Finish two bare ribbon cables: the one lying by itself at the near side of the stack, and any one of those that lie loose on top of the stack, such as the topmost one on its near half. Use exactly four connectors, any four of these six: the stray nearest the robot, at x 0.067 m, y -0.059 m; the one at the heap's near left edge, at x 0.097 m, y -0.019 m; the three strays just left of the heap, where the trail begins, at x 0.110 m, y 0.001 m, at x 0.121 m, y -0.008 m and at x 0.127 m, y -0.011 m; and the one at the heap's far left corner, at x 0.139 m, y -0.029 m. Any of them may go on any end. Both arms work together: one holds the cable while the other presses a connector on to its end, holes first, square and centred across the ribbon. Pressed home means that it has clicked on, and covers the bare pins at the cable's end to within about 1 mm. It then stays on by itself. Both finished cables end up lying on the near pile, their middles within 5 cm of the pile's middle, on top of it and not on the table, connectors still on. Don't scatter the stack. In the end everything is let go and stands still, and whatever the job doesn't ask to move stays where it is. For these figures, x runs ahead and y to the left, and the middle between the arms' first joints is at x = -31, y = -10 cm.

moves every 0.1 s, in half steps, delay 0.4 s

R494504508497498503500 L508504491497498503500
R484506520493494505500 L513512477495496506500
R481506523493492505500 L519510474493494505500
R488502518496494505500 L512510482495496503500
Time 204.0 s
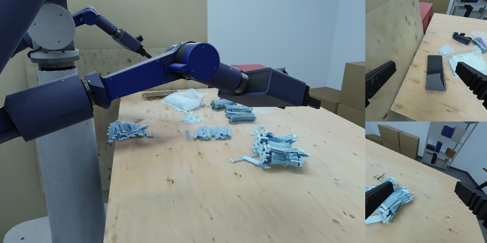C519 R561546406586538535546473415083e428533331 L460546601571563532541500409082e334533548

R486504520496494505489 L512510482496498505492
R483506524493494505489 L515512476495496506492
R480508525492492506493 L517510473493496505495
R480506525492492506500 L519512474493496505500
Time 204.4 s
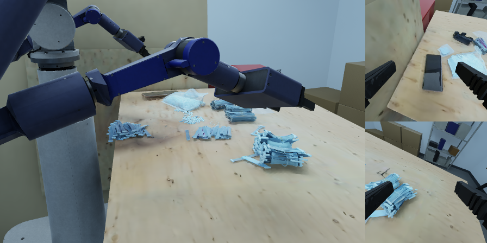C519 R558547409583543536550472418083e429534331 L463547597568565533544498410082e338535546

R481506526493492505500 L517512476495496506500
R481506526495492506500 L517510476495496506500
R480506525494492508490 L517510473492496506494
R481506526493492505490e506508518 L517512473492494506494
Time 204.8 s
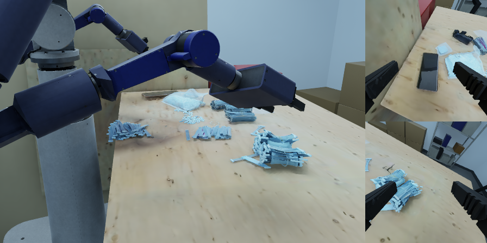C519 R555549413579549537556470423073e432534331 L465549594565569533548497412075e345537543

R483506524493492505494e503508521 L519512474495494506500
R480506525495494506500 L519512474495496506500
R483504524493494505500 L517510473493496505500
R483506524493492505500 L518510471493496505500
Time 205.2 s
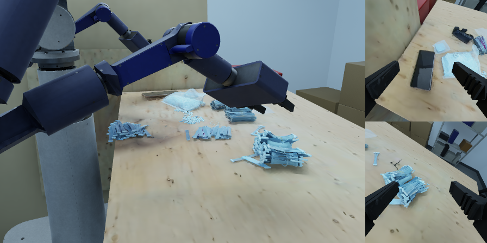C519 R551551418574555539561468428065e435535333 L469550590560573533552495415070e353539539

R485504521496494505500 L513510477495496506500
R485504521496494505490 L515508479495496506493
R484504523495492506490 L517510476493496505493
R481506523494492508494 L517510473493496505500
